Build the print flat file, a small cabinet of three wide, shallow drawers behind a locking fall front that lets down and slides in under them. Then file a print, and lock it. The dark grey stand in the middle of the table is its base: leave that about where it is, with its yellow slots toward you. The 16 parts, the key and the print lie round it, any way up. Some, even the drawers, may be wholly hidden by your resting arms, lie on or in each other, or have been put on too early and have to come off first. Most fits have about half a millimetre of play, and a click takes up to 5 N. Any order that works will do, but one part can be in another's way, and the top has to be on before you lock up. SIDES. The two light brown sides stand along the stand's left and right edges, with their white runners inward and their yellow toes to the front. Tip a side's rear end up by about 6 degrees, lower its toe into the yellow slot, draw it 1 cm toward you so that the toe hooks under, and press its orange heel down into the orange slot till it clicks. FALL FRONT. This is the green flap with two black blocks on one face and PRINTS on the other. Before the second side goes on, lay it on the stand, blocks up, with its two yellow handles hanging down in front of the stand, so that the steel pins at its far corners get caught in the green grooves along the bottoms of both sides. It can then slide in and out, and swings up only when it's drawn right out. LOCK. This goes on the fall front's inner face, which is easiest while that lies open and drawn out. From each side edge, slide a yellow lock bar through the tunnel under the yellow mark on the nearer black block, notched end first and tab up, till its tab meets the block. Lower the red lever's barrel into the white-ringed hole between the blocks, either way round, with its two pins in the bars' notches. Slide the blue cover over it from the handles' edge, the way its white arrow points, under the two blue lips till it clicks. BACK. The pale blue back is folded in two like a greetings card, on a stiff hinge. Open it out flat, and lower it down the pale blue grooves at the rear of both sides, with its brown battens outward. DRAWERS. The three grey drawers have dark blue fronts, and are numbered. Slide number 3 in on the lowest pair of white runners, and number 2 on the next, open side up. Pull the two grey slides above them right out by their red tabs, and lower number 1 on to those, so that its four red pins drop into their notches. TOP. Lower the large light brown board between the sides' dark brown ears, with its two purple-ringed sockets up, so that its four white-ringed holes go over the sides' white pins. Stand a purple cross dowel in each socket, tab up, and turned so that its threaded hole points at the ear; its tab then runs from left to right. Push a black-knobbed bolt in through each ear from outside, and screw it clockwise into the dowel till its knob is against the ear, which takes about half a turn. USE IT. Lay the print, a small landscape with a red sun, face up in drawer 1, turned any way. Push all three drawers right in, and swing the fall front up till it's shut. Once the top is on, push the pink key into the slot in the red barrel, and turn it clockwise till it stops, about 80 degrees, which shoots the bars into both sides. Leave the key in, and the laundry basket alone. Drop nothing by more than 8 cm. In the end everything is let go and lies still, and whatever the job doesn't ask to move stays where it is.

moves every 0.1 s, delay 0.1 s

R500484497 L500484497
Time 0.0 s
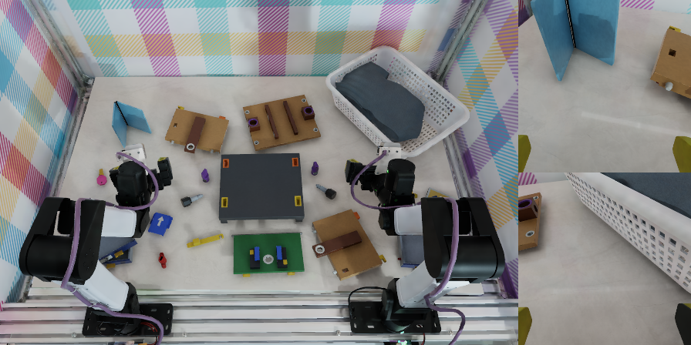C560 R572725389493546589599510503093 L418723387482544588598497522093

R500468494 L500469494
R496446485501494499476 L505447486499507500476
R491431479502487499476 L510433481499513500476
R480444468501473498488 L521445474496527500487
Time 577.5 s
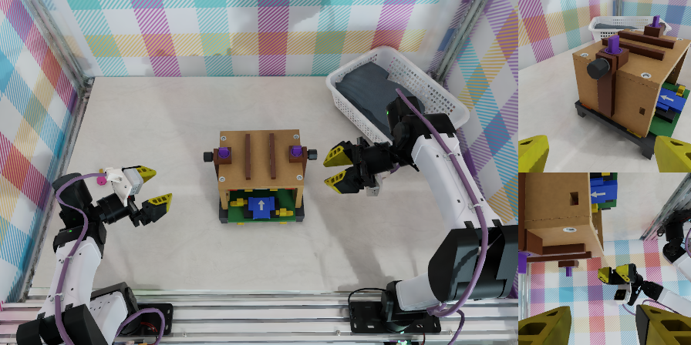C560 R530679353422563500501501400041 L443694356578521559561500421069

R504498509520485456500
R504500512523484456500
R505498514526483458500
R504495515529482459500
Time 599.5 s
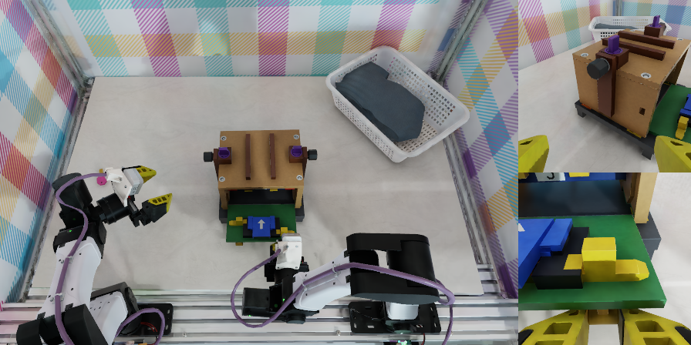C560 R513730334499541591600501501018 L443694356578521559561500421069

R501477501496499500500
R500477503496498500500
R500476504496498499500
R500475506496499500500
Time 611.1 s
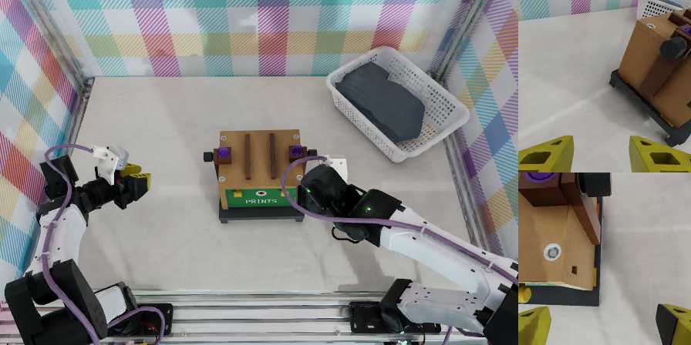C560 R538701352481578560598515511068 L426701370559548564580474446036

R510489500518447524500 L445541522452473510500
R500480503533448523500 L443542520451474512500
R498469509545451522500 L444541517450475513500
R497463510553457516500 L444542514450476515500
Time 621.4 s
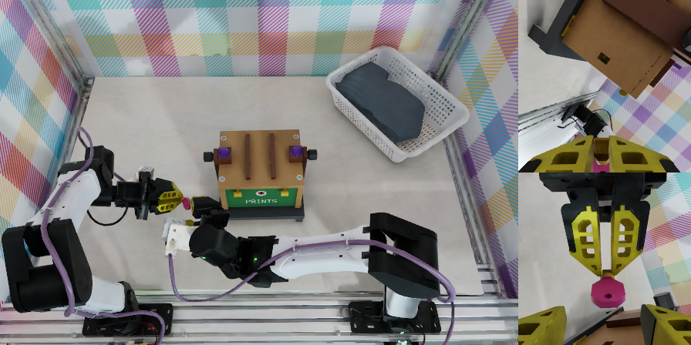C560 R460697343445536575527423557048 L453702350590541514525423559009

R494502507
R493501505
R493501504
R493503505
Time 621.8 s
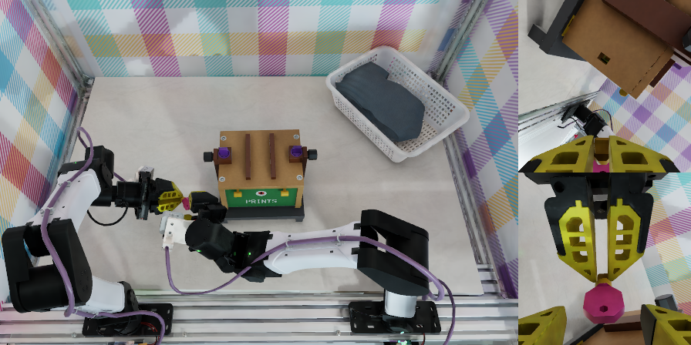C560 R459698346446536576529423557048 L453702350590541514525423559009

R492504504
R492503502500497499500
R493502500500497499500
R494500498499496499500
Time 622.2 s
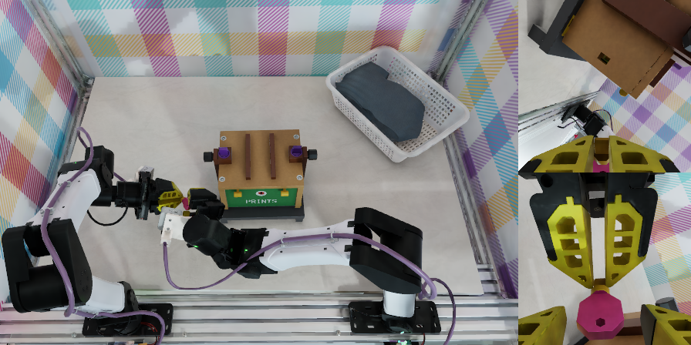C560 R458699348447536577529422556048 L453702350590541514525423559009

R496500497499496499500
R496501497499496499500
R497502496499496499500
R497503496499496499500
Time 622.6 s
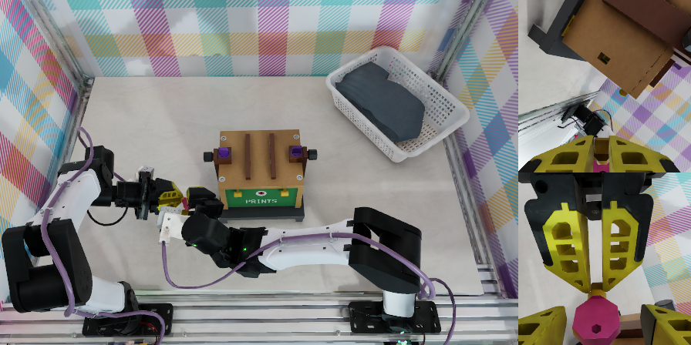C560 R458698348447535577529422556048 L453702350590541514525423559009

R497502496499497499500
R498502497
R500502498
R500501499
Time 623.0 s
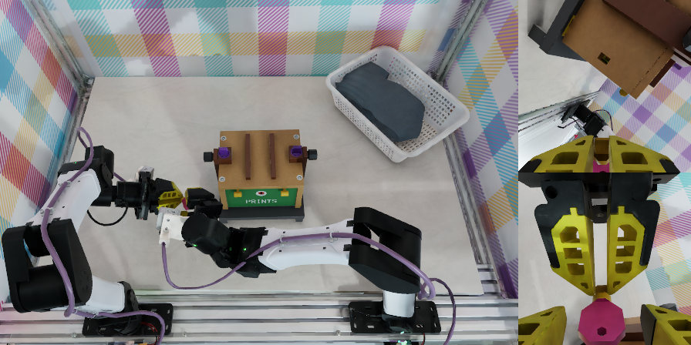C560 R457699348445536576527422557048 L453702350590541514525423559009

hold
hold
hold
R501501500500500500460
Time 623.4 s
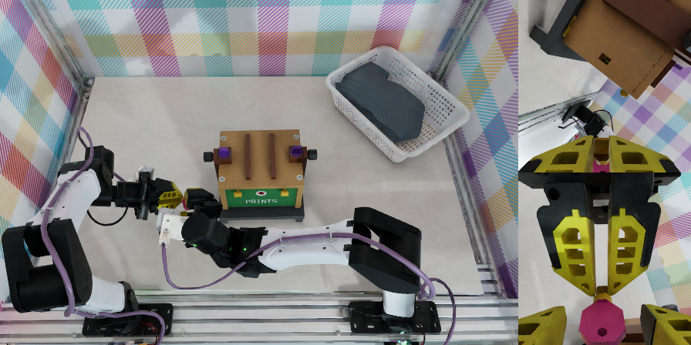C560 R457699348445536575527423557048 L453702350590541514526423559009

R501501500500500500460
R501501500500500500473
R501501500500500500475
R501500500500500500475
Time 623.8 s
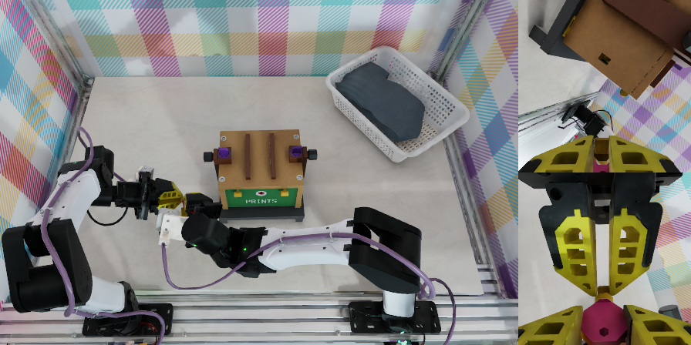C560 R457699347445536575527423557025 L453702351590541514526423559009

R501500500500500500475
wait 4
L500500500500500500514
L500500500500500500514
L500500500500500500511
hold
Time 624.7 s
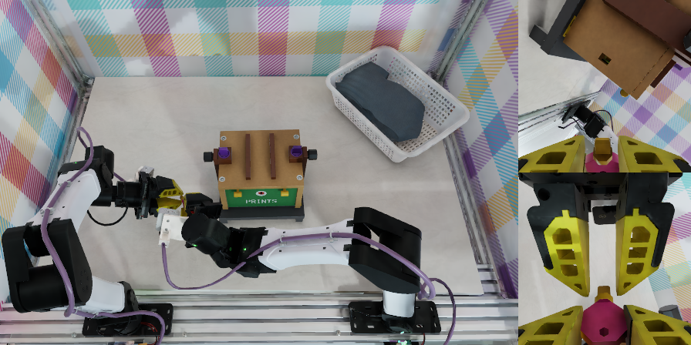C560 R457699347445536575527423557025 L453702350590541514526423559021

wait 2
L491491498
L481482497
L476475496
L475474497
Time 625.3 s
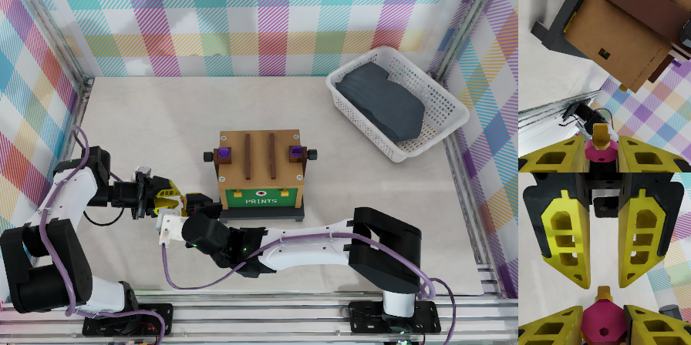C560 R457699347445537575527423557025 L449698350590541516526422557021

L486485494498502499500
L494494493496502499500
L498498495496502499500
L498499499497501499500
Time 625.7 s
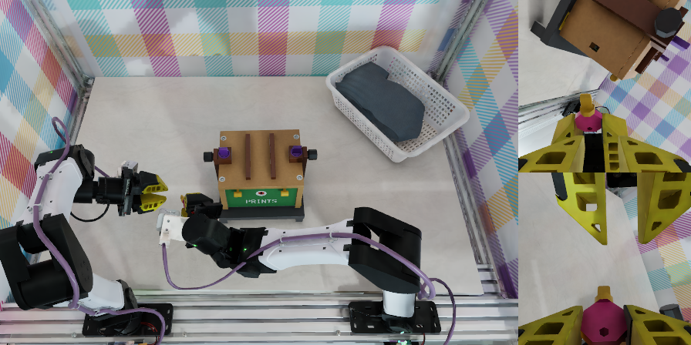C560 R457699347445537575527423557025 L446694349590541515526422557021

L497499501
L497499502
L497500503
L498500502
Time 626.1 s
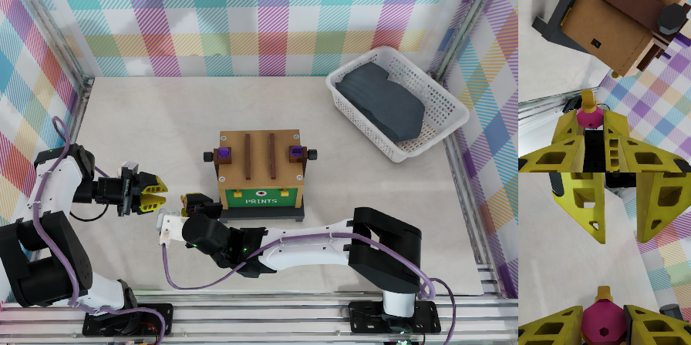C560 R457699347445537575527423557025 L445694349590541514526423558021

hold
hold
hold
hold
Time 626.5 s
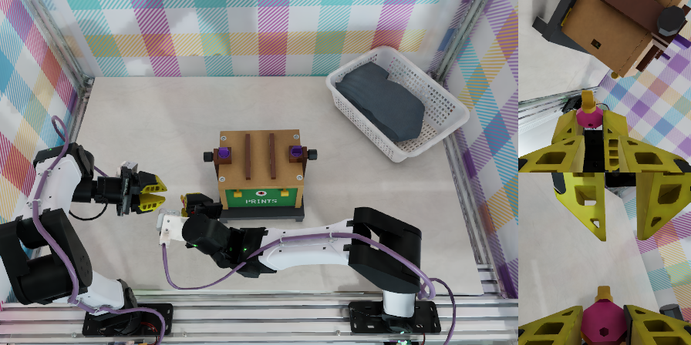C560 R457699347445537575527423557025 L445694349590541513526423558021

R515504498508505498490 L499500503510501503540
R531509496516509495490 L498500505520502505540
R552513493525516491490 L497501506534504509528
R563505491532522491490 L497501507544505512509
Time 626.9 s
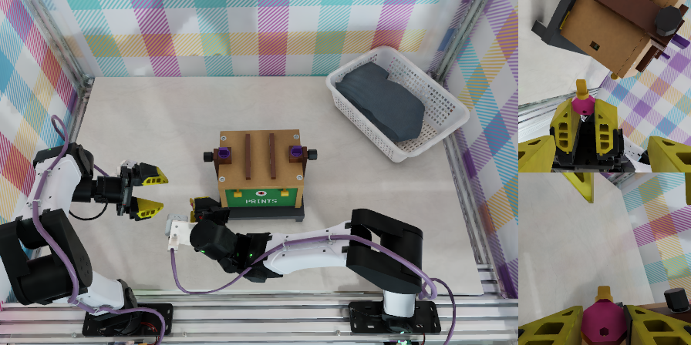C560 R466708347452534581521415549025 L445694350589542516529419550064

R568496491533527492490 L498501508550507513500
R571491494532532494490 L497501511553507514500
R566492497526533495490 L497501513554508515500
R562501497519533494490 L497499514555508516500
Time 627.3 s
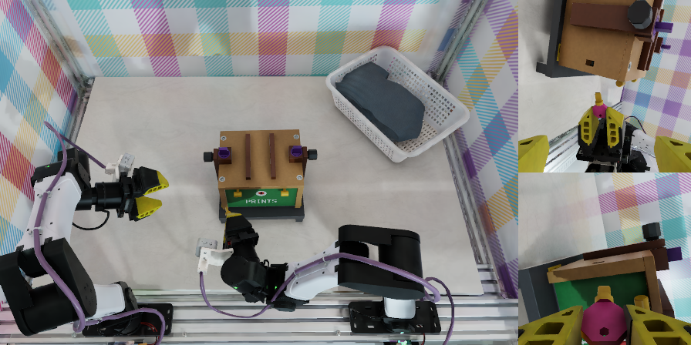C560 R486709343473511596517403516025 L444695349585544529542410512069

R550503498513527495490 L497496515556508516500
R540503498508522496490 L497494516557509517500
R526503502505516497490 L497493516557509518500
R517503505503511498490 L497491516558509518500
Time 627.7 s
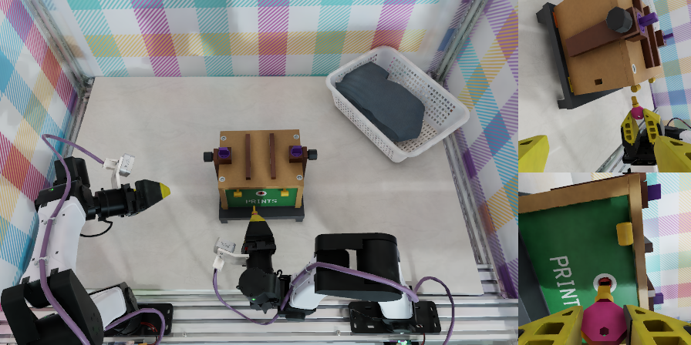C560 R498709343493501600515401502025 L443697351581542541555422470069

R510505508501507497490 L498489515558510519500
R506507509501504497490 L498487515559510519500
R505507511500504497490 L499485514557510520500
R503508511500502497490 L499484513555509519500
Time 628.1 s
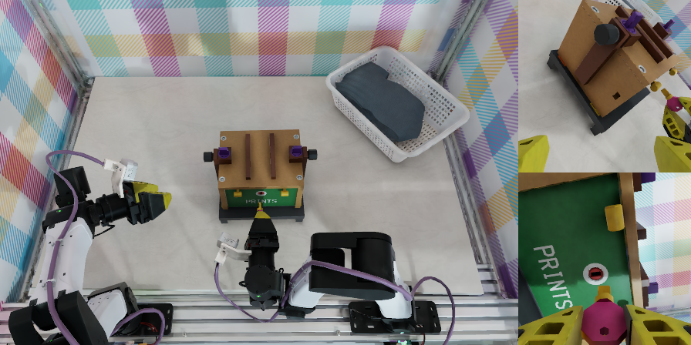C560 R500708345498499600516401500025 L443698353578535553563454438069

R500509511500501496490 L500483511549508517500
R498509511500500496490 L500482509543507515500
R496510507500499496490 L501482506532506511500
R494509504499498496490 L501482504524505507500
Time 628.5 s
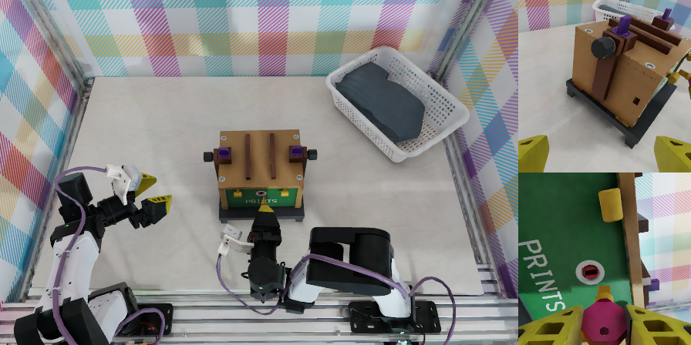C560 R502708349501499600516401499025 L442697356576527559564485425069

R493508501499498497490 L502485501518504504500
R494509500499498497490 L503487500514503503500
R494509500499499497490 L503489499512503502500
R494509500499499497490 L503490498511503502500
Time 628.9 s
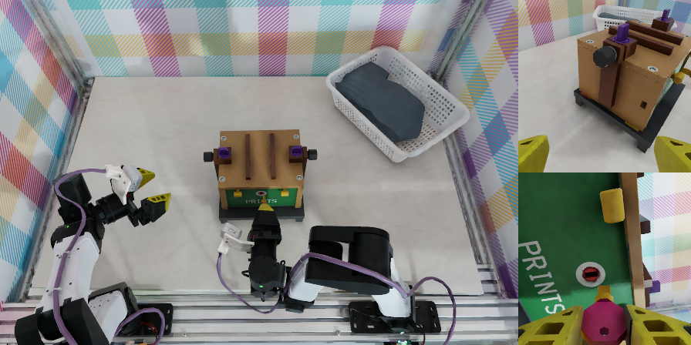C560 R501708349500499600516401499025 L442696356576525560563491423069

R495508500499499497490 L503491499510503501500
R496507500499499497490 L502492501508502501500
R497505500 L501494502506501501500
R498503500 L500495502504500501500
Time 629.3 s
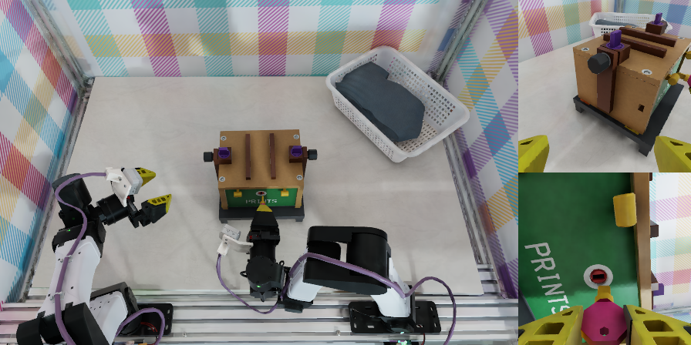C560 R500710349499500600513401500025 L443694356577521560561498421069

L500497501
hold
hold
hold
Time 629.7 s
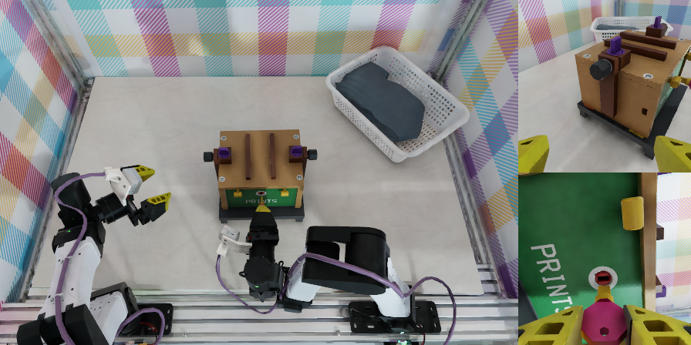C560 R500710349499500600513401500025 L443693356577520560561501421069

hold
hold
hold
hold
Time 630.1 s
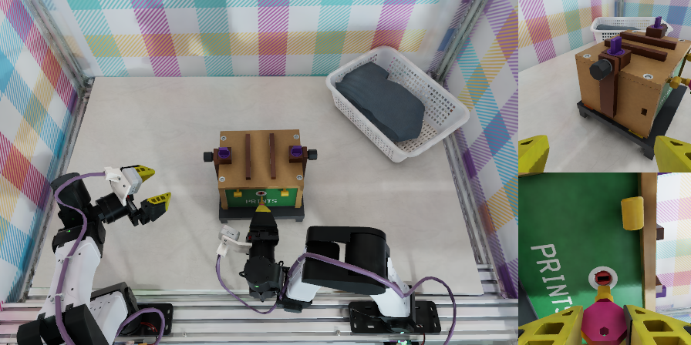C560 R500710349499500600513401500025 L443693356577520560561500421069

hold
R500499501501500499490
R500499502501500498490
R500499503501500497490
R500497504501500497490
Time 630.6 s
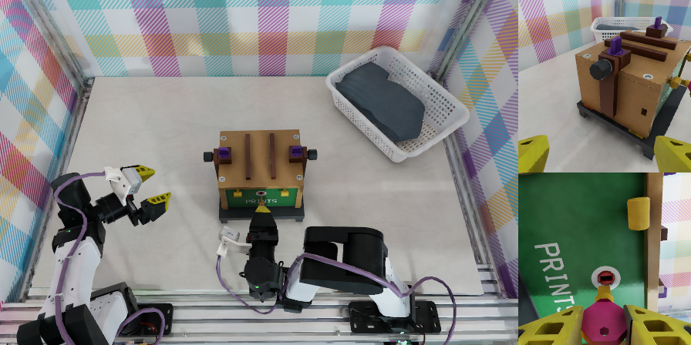C560 R500711349499500600510400500025 L443693356577520560561500421069

R500496505501500498490
R499497505500500497490
R499497505500500497490
R499497504500500496490
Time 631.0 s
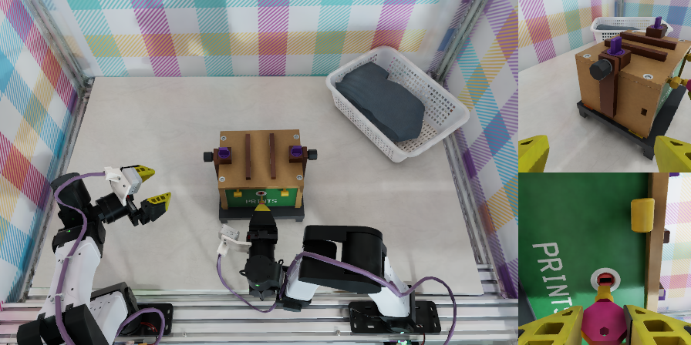C560 R500711350499500600508400500025 L443693356577520560561500421069

R500498504500500496490
R500498503500500496490
R500499502500500497490
R500499502
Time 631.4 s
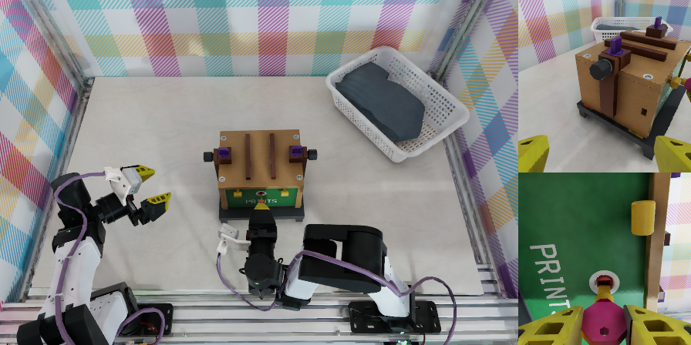C560 R500710351500500600506400500025 L443693356577520560561500421069

R500499501
R500499501
hold
hold
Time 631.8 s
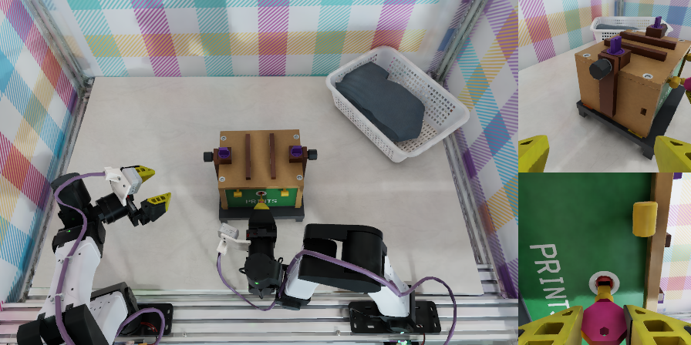C560 R500710351500500600505400500025 L443693356577520560561499421069

hold
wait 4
R500498502
R499497503
R499498504
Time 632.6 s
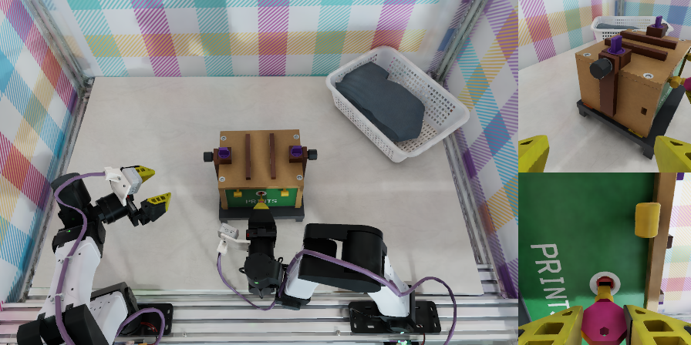C560 R500711351500500600504400500025 L443693356577521560562499421069

R499498503
R500498503
R500499503
R500499504
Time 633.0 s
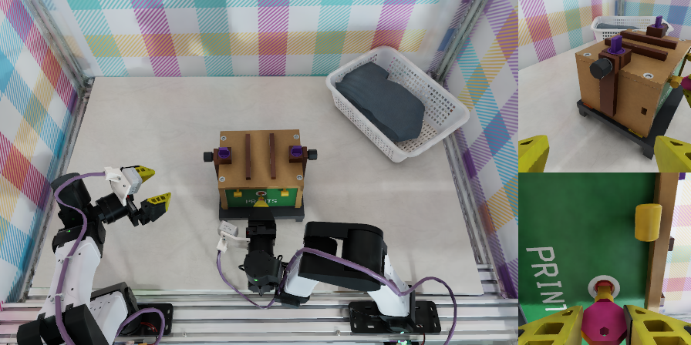C560 R500710353500500600504400500025 L443693356577521560562499421069

R499498504
R499498503
hold
hold
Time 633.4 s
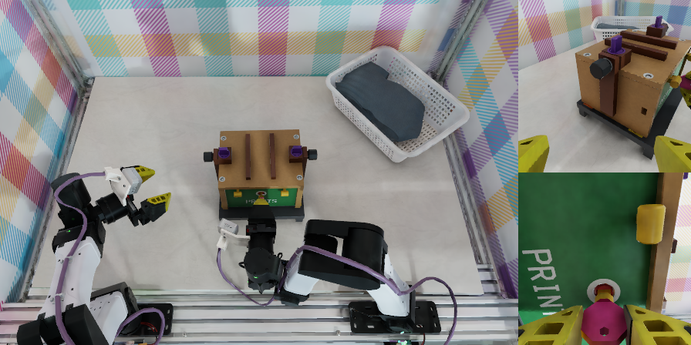C560 R500710354500500600504400500025 L443693356577521560562499421069

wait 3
R500499501
R500499503
R500499504
R500499505
R500499505
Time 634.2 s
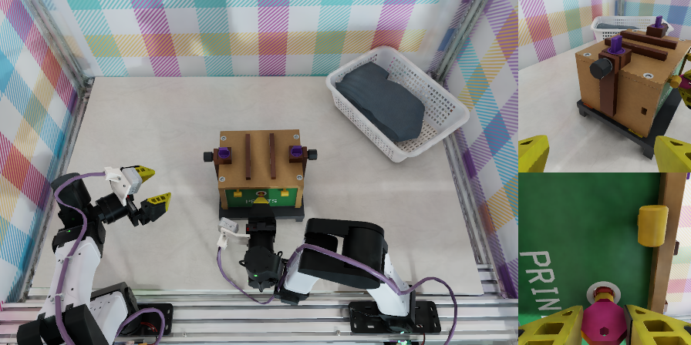C560 R500710355499500600504400500025 L443693356577521560562499421069

R500499505
R500499503
R500499502
hold
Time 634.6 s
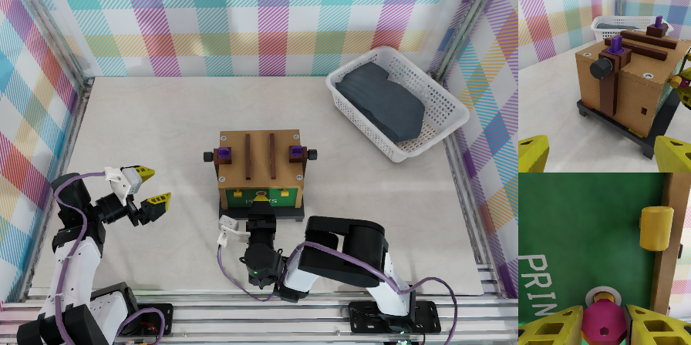C560 R500710356499500600504400500025 L443693356577521560562499421069

hold
R500499500500500509490
R501500500500501517490
R501500499500501524490
R501500499500501528490
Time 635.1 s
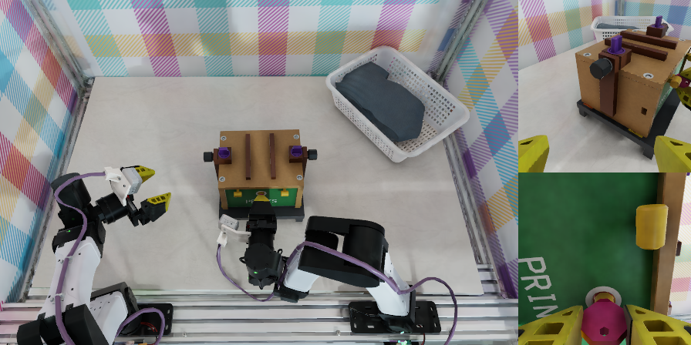C560 R500710356499500600513401500025 L443693356577521560562499421069

R501499499500501530490
R501499499500501531490
R501499499500501532490
R501499499500501533490
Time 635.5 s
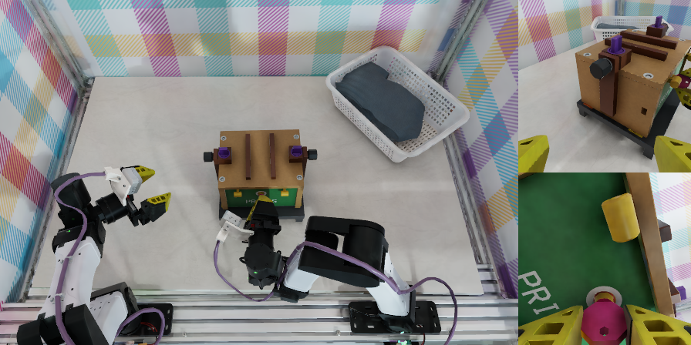C560 R500711356500500600537407500025 L443693356577521560562499421069

R501499499500501533490
R501499499500501533490
R501498499499501533490
R502498499499501533490
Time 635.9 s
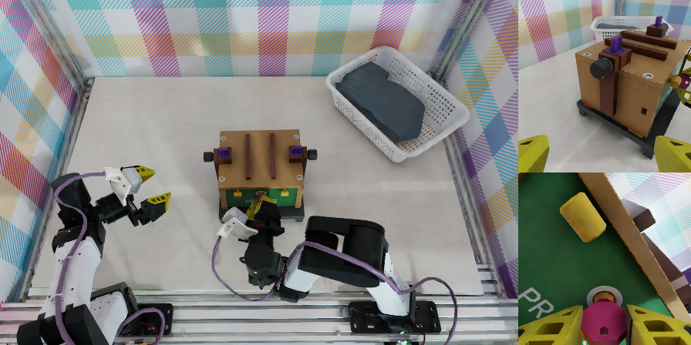C560 R500711356500500600562421500025 L443693356577521560562499421069

R502498499499501532490
R502498499500501532490
R502498499500501531490
R502498499500500532490
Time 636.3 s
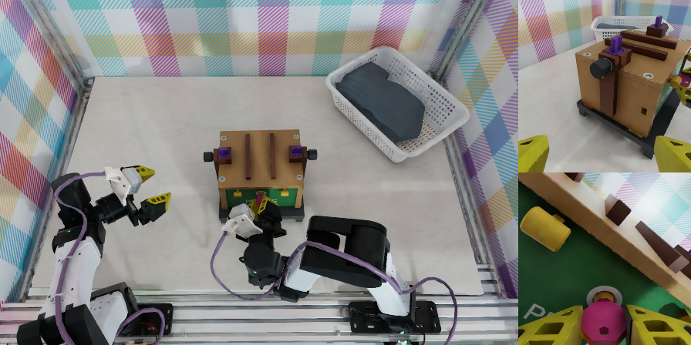C560 R500711356500501600581441500025 L443693356577521560562499421069

R502498499500500532490
R502499499500500533490
R502499499500500533490
R502498499500500533490
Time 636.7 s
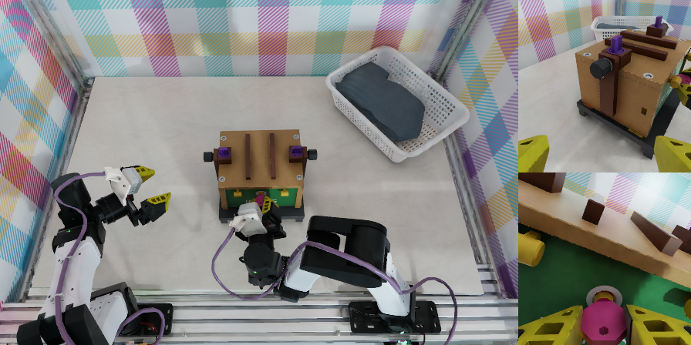C560 R500712356501501600594466500025 L443693356577521560562499421069

R502498499500500533490
R502499499500500533490
R502499499500500531490
R502499499500499529490
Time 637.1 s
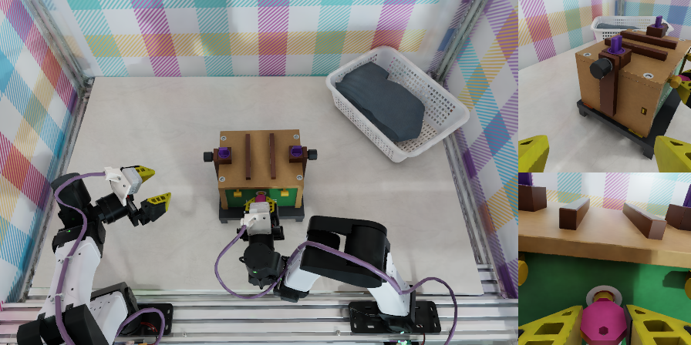C560 R499712356501502600600493499025 L443693356577521560562499421069

R502499499500499521490
R502499499500499516490
R502499499500499513490
R502499499500499512490
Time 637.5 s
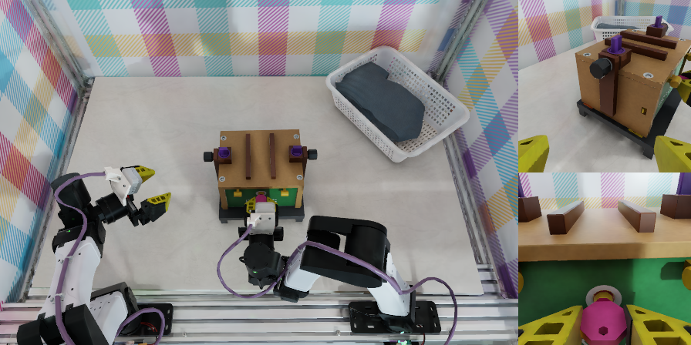C560 R499712356501502600600500499025 L443693356577521560562499421069

R502499499500499512490
R502499499500499512490
R502499499500499511490
R501499499500499510490
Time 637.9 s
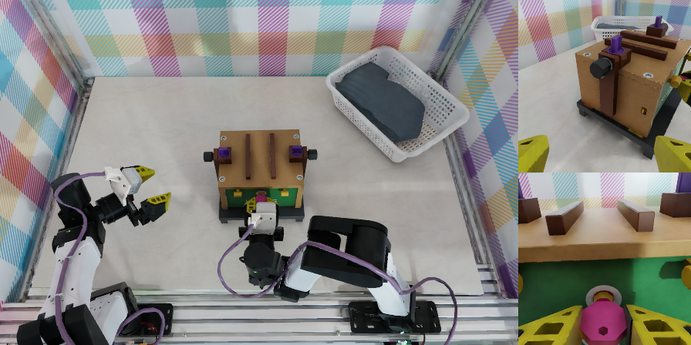C560 R499712356500502600600503500025 L443693356577521560562499421069

R501499499500500509490
R501499499500500508490
R501499500500500506490
R501499500500500505490
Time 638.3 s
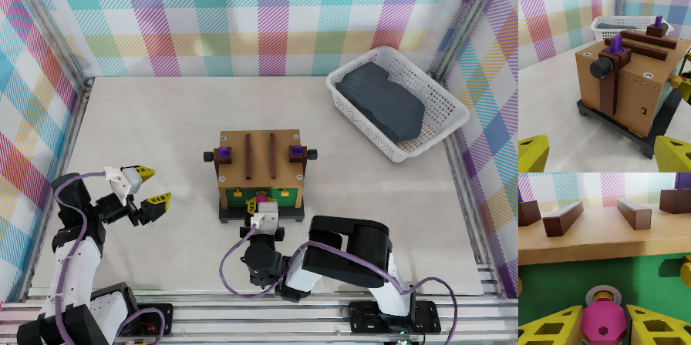C560 R499712356499502600600507501025 L443693356577521560562499421069

R501499500500501504490
R501499500500501503490
hold
R501499500499500508490
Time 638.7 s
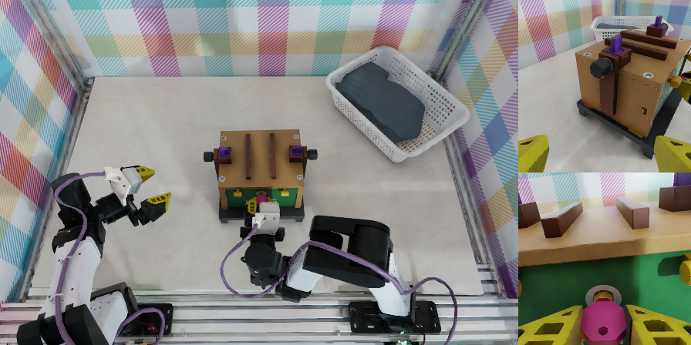C560 R499712356499503600600509501025 L443693356577521560562499421069

R501500499498500514490
R501500499498500512490
R501500500499500509490
R501500500500500505490
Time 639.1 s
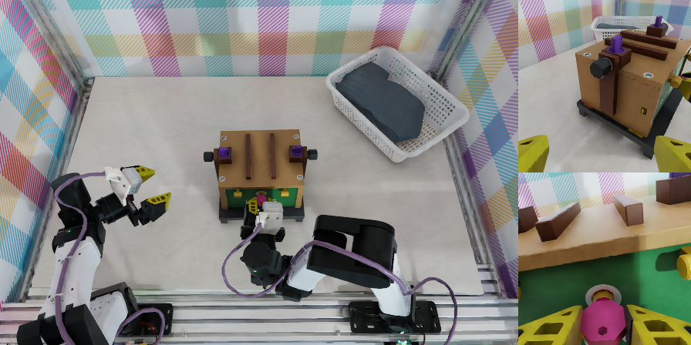C560 R499712356498504600598518501026 L443693356577521560562499421069

R500500499500501503490
R501499500
R501499500
hold
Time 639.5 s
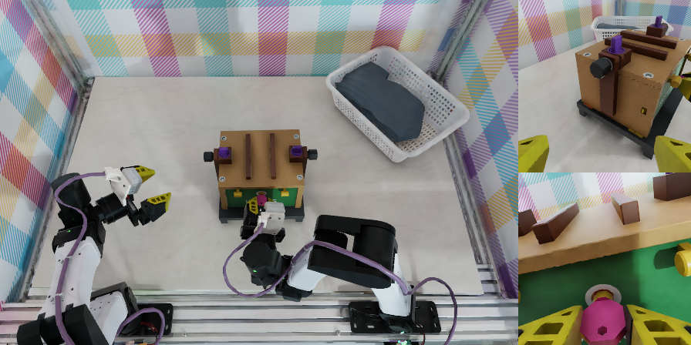C560 R499712356498504600598522501026 L443693356577521560562499421069

hold
R500499499500500499524
R500499500500500499524
R500500500500500497519
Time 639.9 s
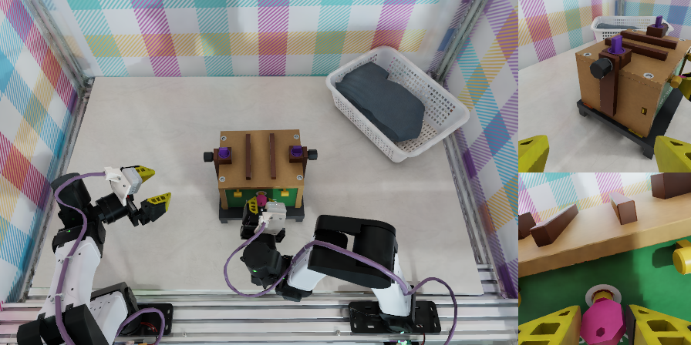C560 R499712356498504600595530501048 L443693356577521560562499421069

R500502500500500490500
R500503500500500487500
R500503499500500487500
R500503493500500487500
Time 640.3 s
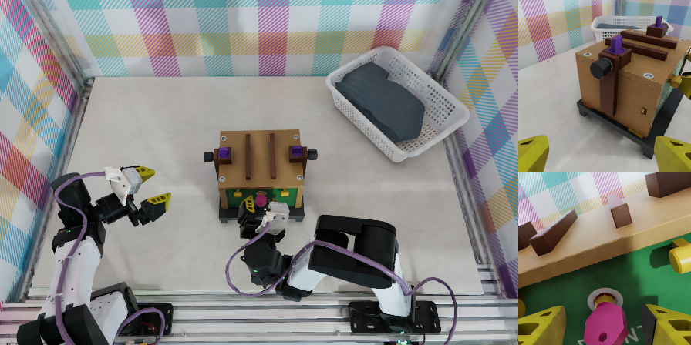C560 R499711356498504600595531501048 L443693356577521560562499421069

R500503487500500488500
R502502482500500490500
R504503479500501490500
R506503479500502490500
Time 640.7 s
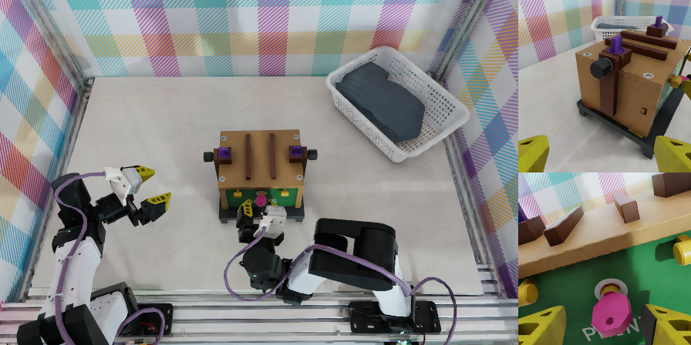C560 R498711351496504600596529503048 L443693356577521560562499421069

R508503480500503490500
R521500490495497482521
R535497499491491473521
R550492507485482466511
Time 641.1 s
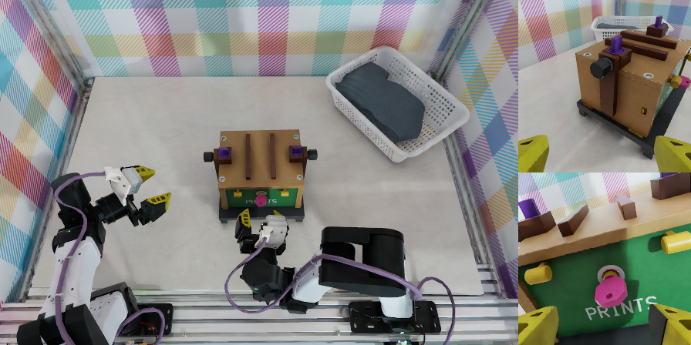C560 R502708347492506600597522506068 L443693356577521560562499421069

R554497511480474461500
R559506511478465459500
R559515507476456458500
R558523502480449464500
